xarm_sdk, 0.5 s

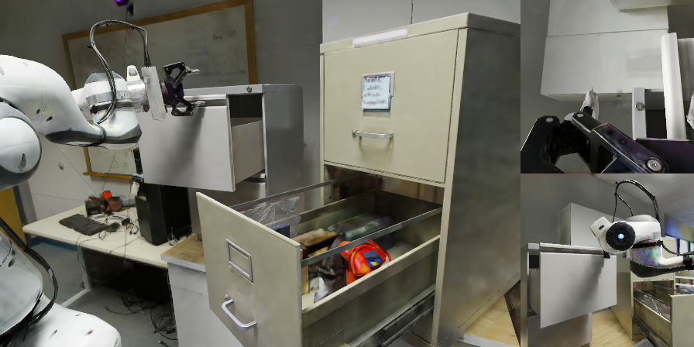R 571 134 678, 88 -46 11, 14 4 -99, 80. Camera -176 -545 642, 81 53 -24, 53 -84 -5
arm.set_servo_cartesian([570.8, 133.6, 677.9, -83.6, 5.6, -117.1])
arm.set_gripper_position(850)

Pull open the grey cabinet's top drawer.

arm.set_servo_cartesian([496.2, 125.8, 712.5, -80.1, 7.1, -117.1])
